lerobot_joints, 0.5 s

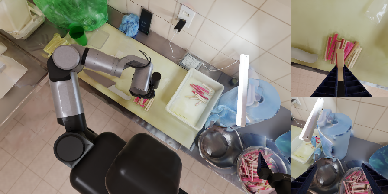R joints 49 -78 -84 -115 -121 66 -109, 343 -410 315, 75 32 -58, 41 -91 1, 103. L joints 75 151 90 -117 104 74 -2, 311 152 83, 0 0 -100, 37 -93 0, 13. Camera 134 15 962, 21 14 -97, 55 -83 0
{"right_j1.pos": 48.8, "right_j2.pos": -78.2, "right_j3.pos": -83.8, "right_j4.pos": -115.0, "right_j5.pos": -121.3, "right_j6.pos": 66.1, "right_j7.pos": -109.2, "right_grip.pos": 100, "left_j1.pos": 74.7, "left_j2.pos": 150.6, "left_j3.pos": 89.9, "left_j4.pos": -117.4, "left_j5.pos": 104.2, "left_j6.pos": 73.9, "left_j7.pos": -2.0, "left_grip.pos": 13}

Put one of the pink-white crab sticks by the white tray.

{"right_j1.pos": 48.8, "right_j2.pos": -78.2, "right_j3.pos": -83.8, "right_j4.pos": -115.0, "right_j5.pos": -121.3, "right_j6.pos": 66.1, "right_j7.pos": -109.2, "right_grip.pos": 100, "left_j1.pos": 69.9, "left_j2.pos": 160.9, "left_j3.pos": 89.8, "left_j4.pos": -119.5, "left_j5.pos": 104.9, "left_j6.pos": 71.2, "left_j7.pos": -35.4, "left_grip.pos": 11}
